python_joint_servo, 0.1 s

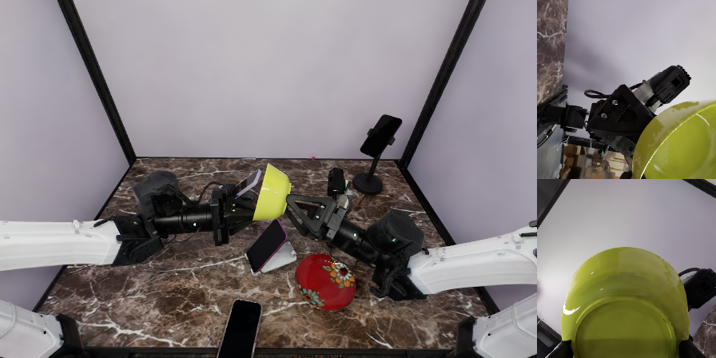R joints 60 85 31 75 -11 64, 201 -38 301, 35 87 35, 57 10 -82, 68. L joints -49 80 42 37 34 -101, 205 23 266, 13 -99 -2, 22 1 98, 4. Camera -144 5 660, 76 0 -65, 0 -100 1
right.servo_j([1.050, 1.476, 0.534, 1.301, -0.194, 1.118])
right.gripper.move(0.068)
left.servo_j([-0.859, 1.399, 0.730, 0.639, 0.589, -1.767])
left.gripper.move(0.004)

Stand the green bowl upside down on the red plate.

right.servo_j([1.049, 1.471, 0.535, 1.288, -0.205, 1.123])
right.gripper.move(0.027)
left.servo_j([-0.862, 1.400, 0.729, 0.637, 0.597, -1.761])
left.gripper.move(0.000)
